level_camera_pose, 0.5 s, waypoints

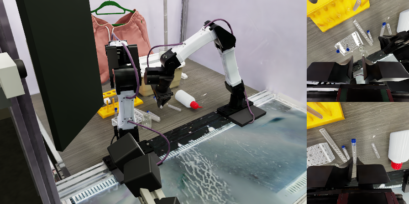R 30 662 1075, -22 85 48, 91 -1 42, 11. L -104 579 1005, 15 93 35, 95 -23 22, 31. Camera 723, 0 52 85, 100 0 0
R508665519478585548591499542011 L474645501515593535595477522031

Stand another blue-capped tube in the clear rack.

R503650506454566559572489568000 L481638499537591517579459545031
